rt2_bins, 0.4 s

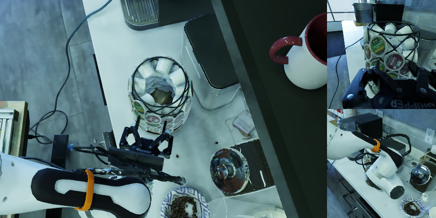R 596 147 210, 18 94 -27, 98 -19 0, 73. Camera 628 -86 1157, 0 27 -96, 100 0 0

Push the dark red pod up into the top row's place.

0 127 128 128 128 129 128 148
